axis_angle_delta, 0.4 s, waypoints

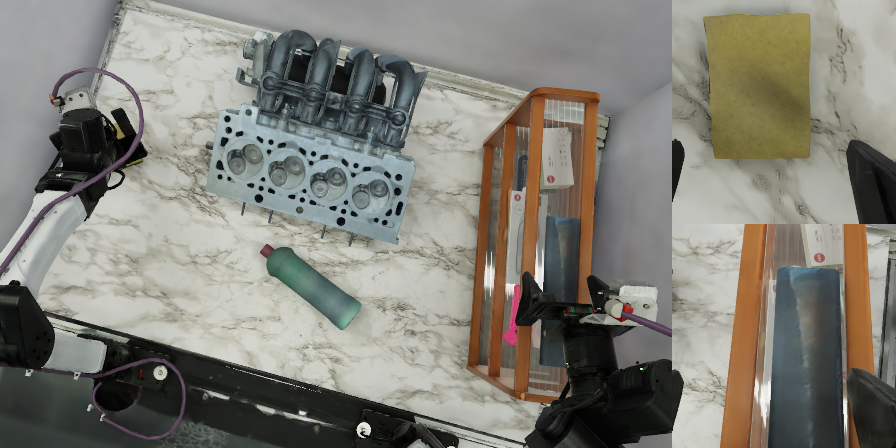R 346 -398 367, 92 19 -36, 21 -98 2, 87. L 418 425 88, 54 42 -73, 60 -80 -1, 87. Camera 249 -94 1072, 13 4 -99, 25 -97 0

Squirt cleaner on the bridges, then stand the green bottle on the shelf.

right position: -4.2 14.8 -6.8; rotation: -0.51 0.63 0.59 31.1; gripper: 8.7
left position: 0.0 0.0 0.0
